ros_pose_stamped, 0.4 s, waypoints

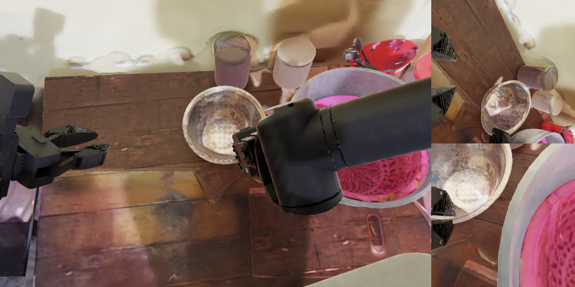R 455 -9 77, 32 11 -94, -90 -29 -34, 3. L 444 250 202, 48 -51 -71, -65 -76 10, 33. Camera 148 59 819, 42 -2 -91, -5 -100 0
right_pose: {position: {x: 0.4550, y: -0.0086, z: 0.0773}, orientation: {x: -0.797, y: 0.579, z: -0.100, w: 0.140}}
right_gripper: {position: 0.0025}
left_pose: {position: {x: 0.4442, y: 0.2503, z: 0.2018}, orientation: {x: 0.875, y: -0.301, z: 0.336, w: 0.175}}
left_gripper: {position: 0.0329}

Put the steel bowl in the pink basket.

right_pose: {position: {x: 0.4505, y: -0.0531, z: 0.2024}, orientation: {x: -0.775, y: 0.593, z: -0.123, w: 0.180}}
right_gripper: {position: 0.0000}
left_pose: {position: {x: 0.4442, y: 0.2504, z: 0.2018}, orientation: {x: 0.875, y: -0.301, z: 0.337, w: 0.175}}
left_gripper: {position: 0.0338}
